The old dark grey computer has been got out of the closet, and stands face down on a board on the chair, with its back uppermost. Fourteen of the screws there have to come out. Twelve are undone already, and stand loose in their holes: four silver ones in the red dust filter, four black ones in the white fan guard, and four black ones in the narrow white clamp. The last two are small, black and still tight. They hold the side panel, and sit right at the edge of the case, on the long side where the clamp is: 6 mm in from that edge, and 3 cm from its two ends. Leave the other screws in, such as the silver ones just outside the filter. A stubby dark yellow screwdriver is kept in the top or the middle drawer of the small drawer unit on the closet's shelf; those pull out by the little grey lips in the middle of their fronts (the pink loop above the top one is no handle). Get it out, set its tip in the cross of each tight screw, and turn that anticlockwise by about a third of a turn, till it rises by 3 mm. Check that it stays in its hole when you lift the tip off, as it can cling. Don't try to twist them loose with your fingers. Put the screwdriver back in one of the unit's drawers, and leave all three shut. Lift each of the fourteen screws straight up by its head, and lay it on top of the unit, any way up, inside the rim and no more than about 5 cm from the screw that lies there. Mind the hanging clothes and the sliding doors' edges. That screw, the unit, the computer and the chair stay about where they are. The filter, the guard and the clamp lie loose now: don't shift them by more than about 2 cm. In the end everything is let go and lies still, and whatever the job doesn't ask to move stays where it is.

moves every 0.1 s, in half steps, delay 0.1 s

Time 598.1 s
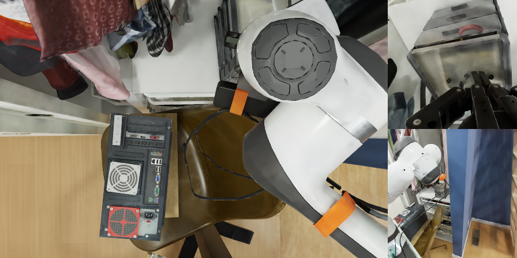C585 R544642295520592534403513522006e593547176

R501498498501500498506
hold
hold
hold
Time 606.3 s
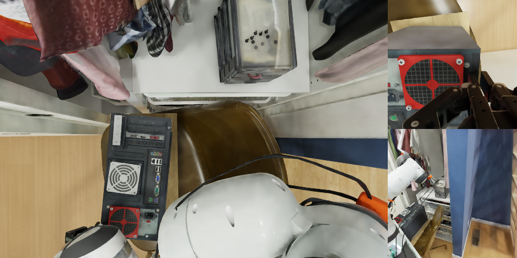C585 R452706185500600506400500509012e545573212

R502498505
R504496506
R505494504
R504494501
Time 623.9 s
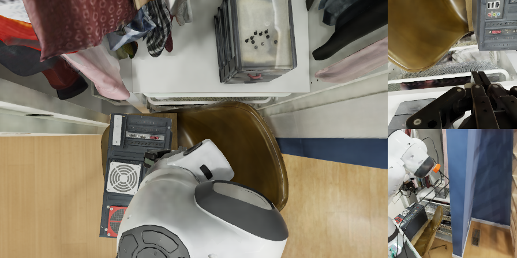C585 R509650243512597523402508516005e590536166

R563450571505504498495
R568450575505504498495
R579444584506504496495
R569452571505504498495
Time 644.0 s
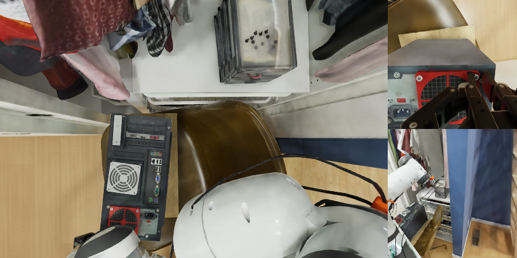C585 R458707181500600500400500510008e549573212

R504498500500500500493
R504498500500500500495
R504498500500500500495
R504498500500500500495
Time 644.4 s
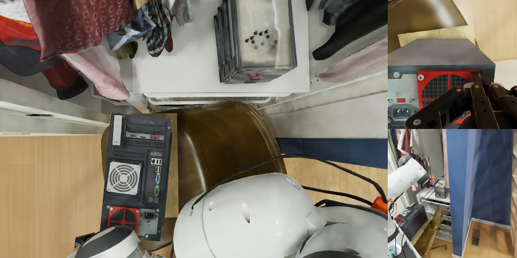C585 R458707180500600500400500509006e549573212

hold
hold
hold
hold
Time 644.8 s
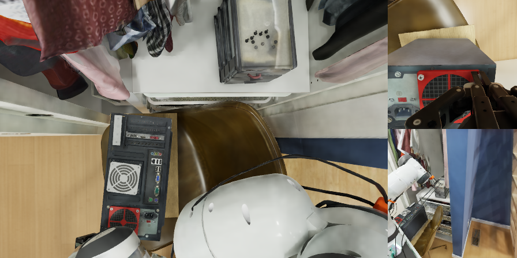C585 R458707180500600500400500509006e549573212

R502500501
R501498503
R501496503
R501494503
R501492503
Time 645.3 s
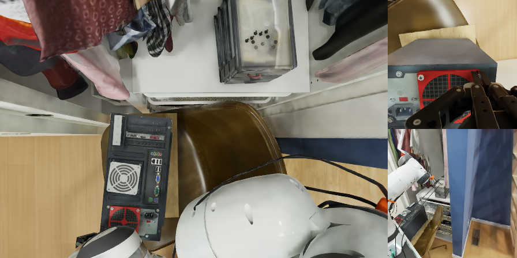C585 R459707181500600500400500510006e550572212

R501488503
R499486502
R499484502
R497480501
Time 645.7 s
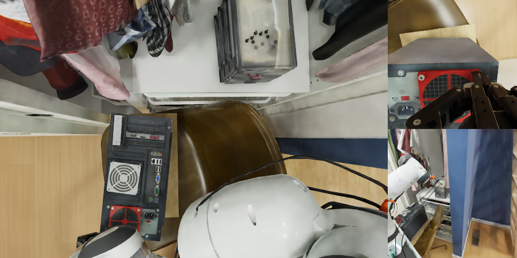C585 R459707181500600500401500510006e550572212

R496478500
R496468500
R496460499
R526442523501498496495
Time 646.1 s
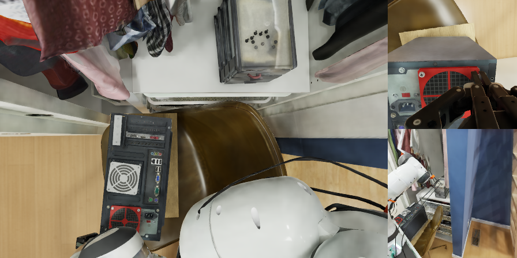C585 R459704181499600500401499510006e553569210

R556430549
R582414577505500491495
R598404591508500490495
R600396596510500491495
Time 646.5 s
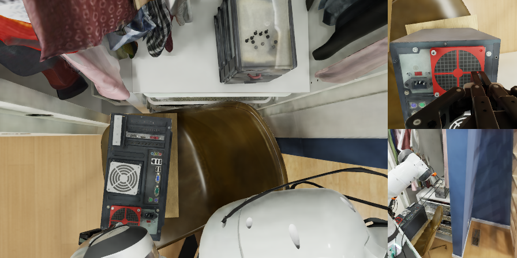C585 R467695190500600502401500512006e561560205

R596392595512498492495
R590392595512498492495
R585392597512498490495
R580394599511498489495
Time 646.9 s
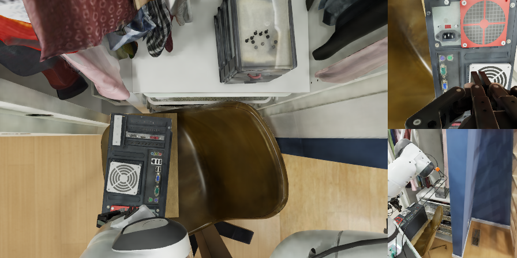C585 R481680205503600508401502514006e574547191

R578394605511498489495e551436402
R576396609511498489495e548450409
R577396611511500489495
R578396614510500491495
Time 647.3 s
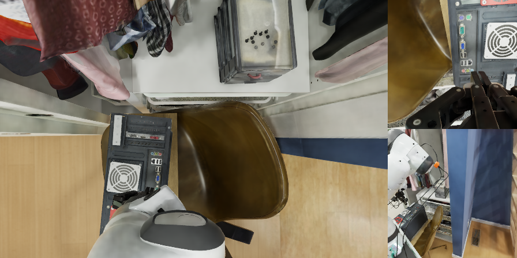C585 R492667219507599514401505515006e582538178

R576394621510500491495
R577394628510502491495
R576394632510502491495
R567404622509502493495
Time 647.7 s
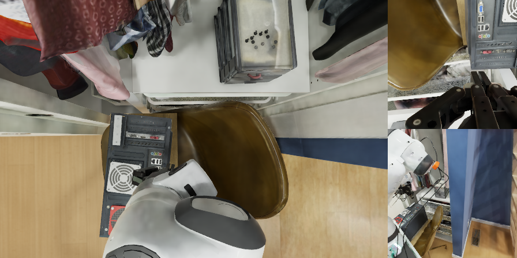C585 R504655235510597520402507516006e587535168

R558412610507502494495
R552420599505502493495
R539434577
R541438578503502497495
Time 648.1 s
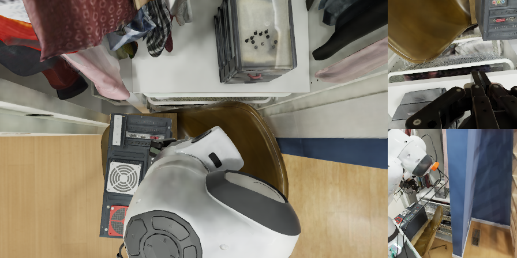C585 R511647248513596524402509517006e589535165

R546438582503502497495
R554436589504502495495
R548442576
R551448580501502496495
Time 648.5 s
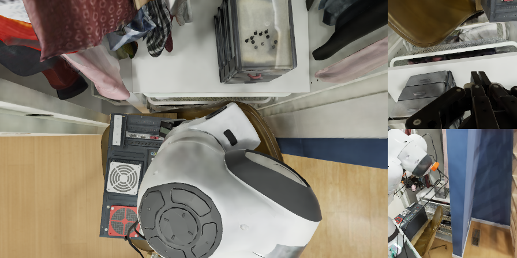C585 R516641257515595527402510518006e589535165

R555452585501504496495
R562454595502504494495
R555460581
R553468585502502494495
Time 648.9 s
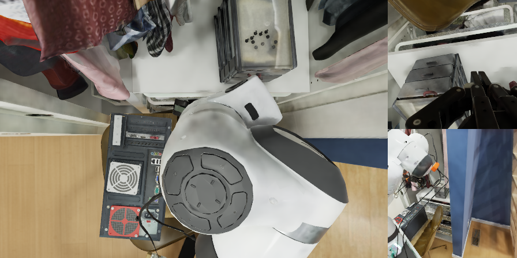C585 R523638266516594529402510519006e589535165

R555474590504502495495
R562478601505502493495
R552480587504502495495
R551490586
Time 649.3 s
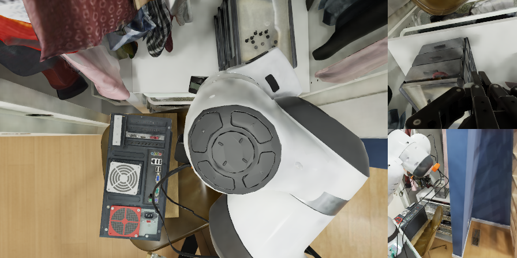C585 R530636276519593531403512521006e589536168

R546498582503502497495
R544506581
R538508575
R531508565502500501495
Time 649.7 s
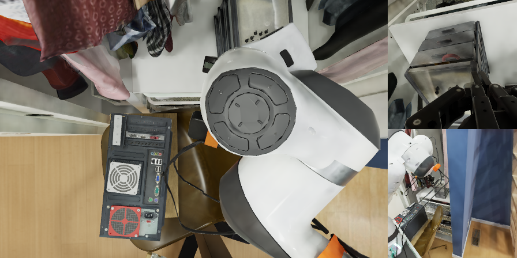C585 R535638284522592533404515522006e588538171

R526508555
R523510547
R520510542
R519512539
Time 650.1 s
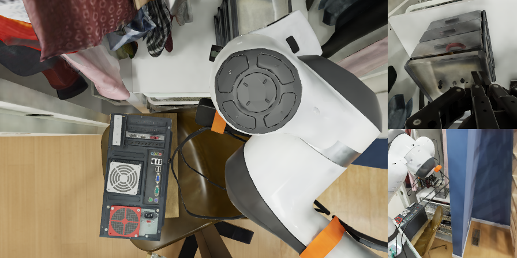C585 R538639288522591534404515523006e588540174

R518512537
R516512536
R516512536
R513510533
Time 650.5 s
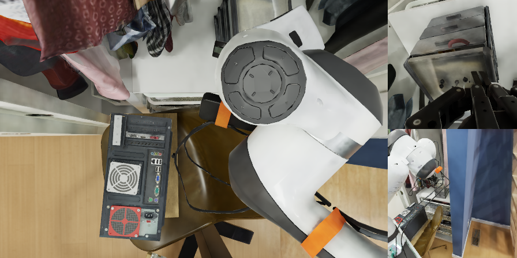C585 R539641290522591534404515523006e588541175

R511508528
R510506525
R508504523
R509504521
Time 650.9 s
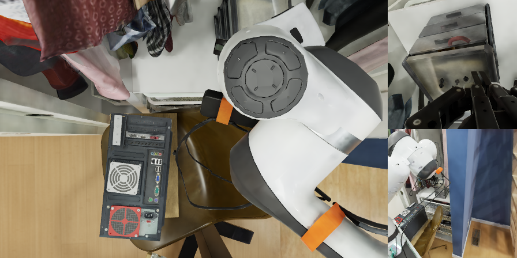C585 R539641291522591534404515523006e588542176

R509504521
R508504518
R506504513
R502504505
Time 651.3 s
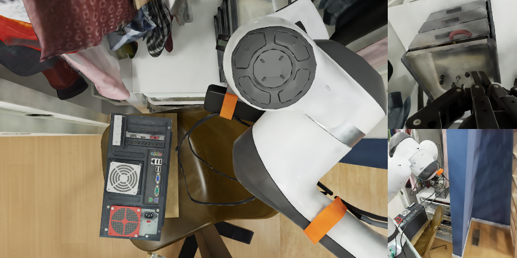C585 R540641294520592534403513522006e589543177

hold
R501500496
R504498495
R504496495
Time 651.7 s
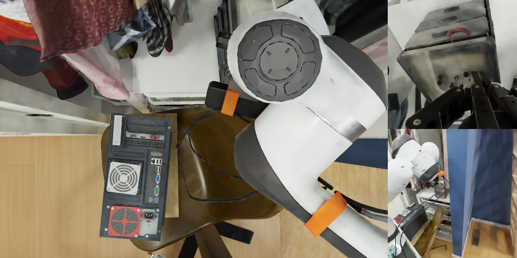C585 R540642294520592533403513522006e590545177

R503496497
R503496497
R503494497
R503494499
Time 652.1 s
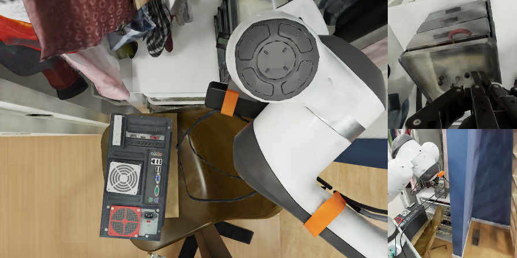C585 R540642294520592533403514522006e590545178

R501494498
R501494498
R501496496
R503498497
R503498497
R503498497
R503500497
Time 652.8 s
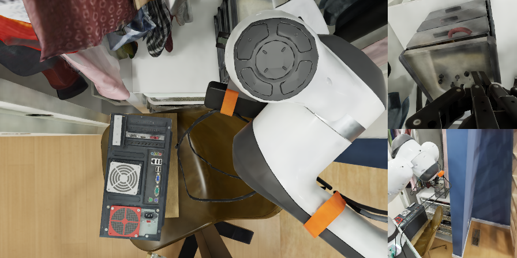C585 R540641294521592533403514522006e590545177

R503500497
R501502496
R500502496
R500502496
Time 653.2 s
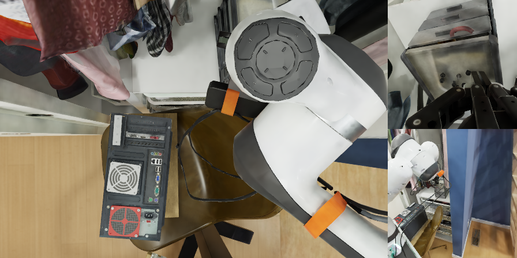C585 R541641294521592533403514522006e589544177

R498502495
R497502497
R497502497499500502515
R499502497499500502515
R499500497499500502514
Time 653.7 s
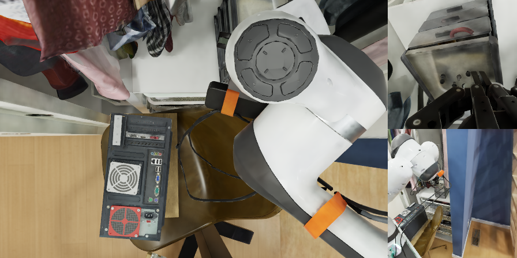C585 R541641294521592533404514522010e589544177

R498500499499500502511
hold
hold
hold
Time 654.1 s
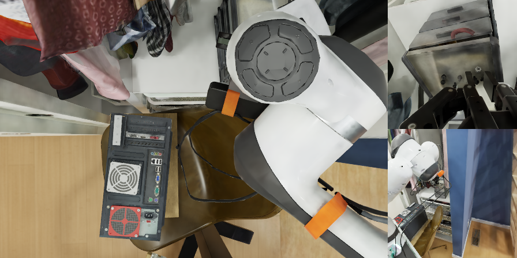C585 R541641294521592533404514522021e590544177

hold
hold
hold
hold
hold
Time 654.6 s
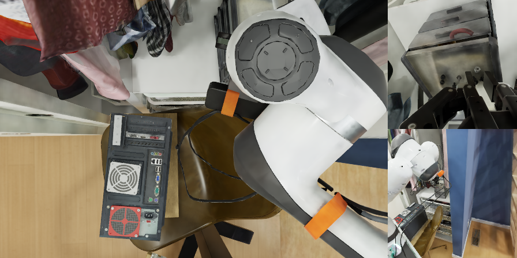C585 R541641294521592533404514522021e590544177

R482478469497496501500
R465456440496492500500
R454454418492486499500
R459462407489484496500
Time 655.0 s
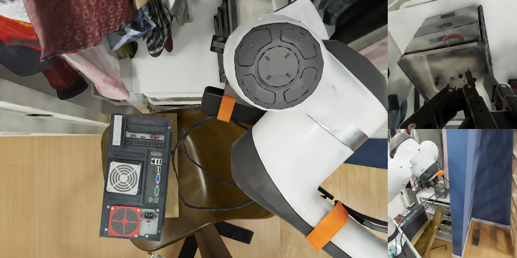C585 R535637289516593532403510520021e590542174

R466476405486484492500
R480486428490486492500
R479494432490486492500
R475500431490486494500
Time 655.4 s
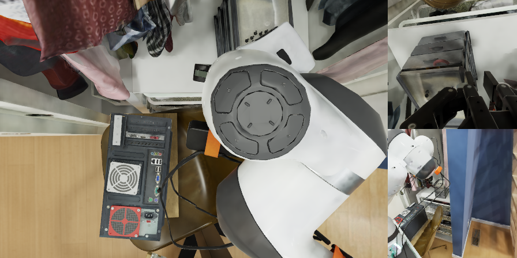C585 R528635276515595528402512513021e591538168

R469504424489484496500
R475500441491486496500
R475504443491486496500
R474508441491486496500
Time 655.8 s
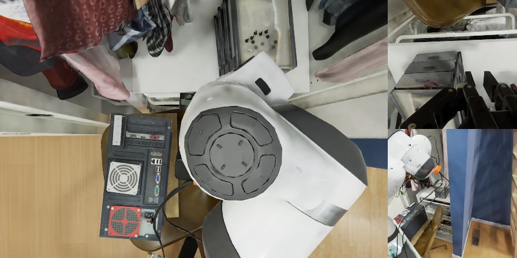C585 R523637265514596523401513506021e591537166

R466512433491484496500
R473508449493486497500
R473510449494486498500
R471514448492484499500
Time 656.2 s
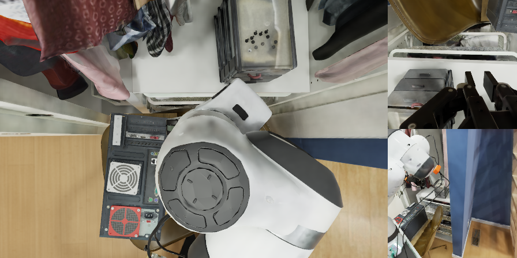C585 R517641254514597519401514499021e591537165

R465520441492484499500
R468512455494486500500
R463516456493484502500
R458520454492484503500
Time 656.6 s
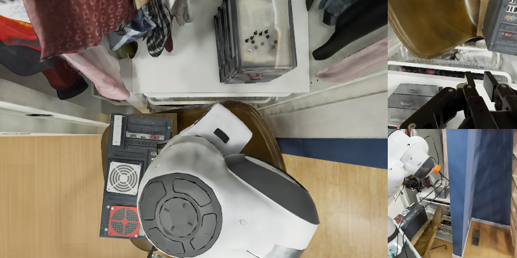C585 R513646244514598514401515493021e591537165

R449526448492482503500
R455520461494484504500
R450526462493484506500
R449532459492486505500
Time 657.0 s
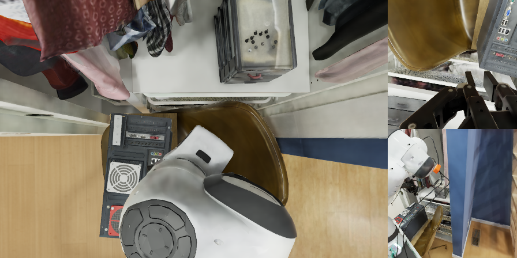C585 R509651235514598511402516485021e590537167

R443540452491484507500
R447530465493486508500
R445532466494486510500
R442536463494486510500
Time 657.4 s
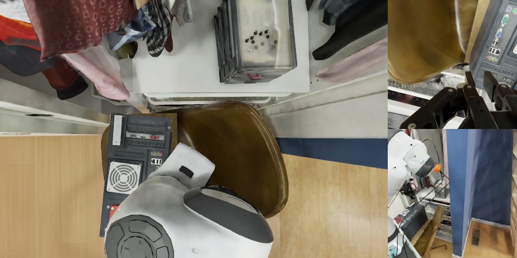C585 R505657226514599506404515478021e588538170

R438544455492486510500
R444536468495488509500
R442538467495486509500
R440542466496486509500
